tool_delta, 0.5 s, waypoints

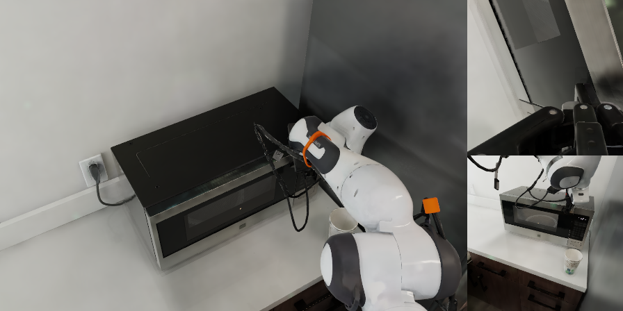R 181 985 924, -39 86 34, -11 -41 90, 2. Camera 1253, 0 71 70, 100 0 0

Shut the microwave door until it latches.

R502470444496498502540
